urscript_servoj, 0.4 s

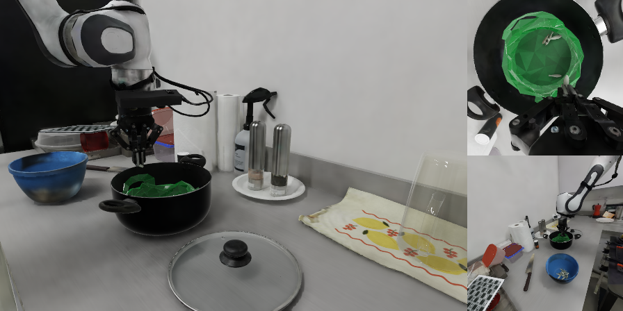R joints -22 22 25 -127 -18 146 -65, 549 40 150, 0 0 -100, -99 15 0, 6. Camera 239 -596 368, 68 68 -29, 71 -70 2
servoj([-0.3785, 0.3915, 0.4326, -2.2115, -0.3067, 2.5525, -1.1286])
rq_move(238)

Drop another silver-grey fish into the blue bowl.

servoj([-0.3132, 0.3677, 0.4567, -2.2626, -0.3109, 2.5750, -0.9834])
rq_move(255)
